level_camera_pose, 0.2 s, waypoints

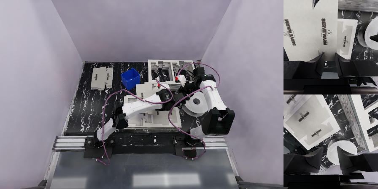R 308 788 477, -40 88 24, 52 1 85, 55. L 138 771 384, -3 80 59, 100 -1 8, 38. Camera 956, 1 85 52, 100 -2 0
R577697369460588524552501585055 L535693346497580559600499508038

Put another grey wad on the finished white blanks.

R577697369460588524552501585054 L511679363496582557600500507000
